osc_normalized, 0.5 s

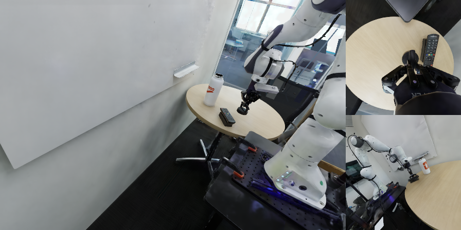R 389 298 126, 0 2 -100, -69 73 1, 17. Camera -687 171 581, 72 43 -55, 60 -77 19

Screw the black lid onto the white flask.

[0.049, 0.374, 0.417, 0.000, -0.006, 0.550, 1.00]
